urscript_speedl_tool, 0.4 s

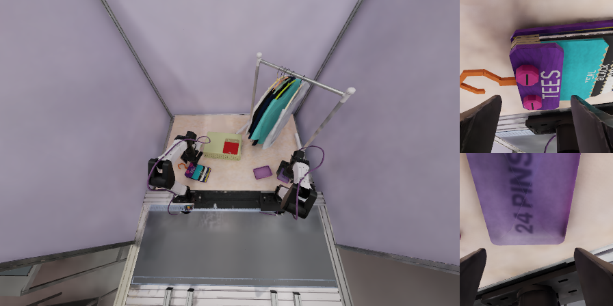R 354 915 288, 8 99 11, 86 -2 -51, 91. L -303 875 389, -6 100 1, 93 6 -37, 71. Camera 962, -3 88 47, 100 3 0

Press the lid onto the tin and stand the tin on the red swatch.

speedl(in_tool([0.062, -0.003, -0.007, 0.02, 0.31, -0.01]), a=5) # right
rq_move(1) # right
speedl(in_tool([0.000, 0.000, 0.000, 0.00, 0.00, 0.00]), a=5) # left
rq_move(54) # left
